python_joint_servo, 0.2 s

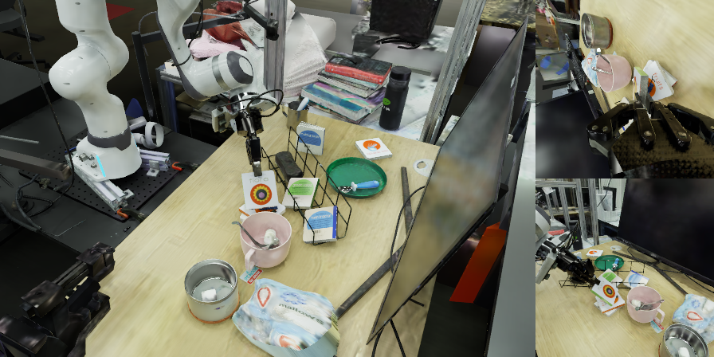R joints 11 7 15 -148 -83 130 58, 463 66 111, 49 -59 -64, -39 50 -77, 14. Camera 901 -693 832, -36 67 -65, 88 47 0
arm.servo_j([0.197, 0.114, 0.257, -2.576, -1.451, 2.269, 1.012])
arm.gripper.move(0.014)

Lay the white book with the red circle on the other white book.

arm.servo_j([0.200, 0.190, 0.254, -2.533, -1.483, 2.259, 1.051])
arm.gripper.move(0.000)
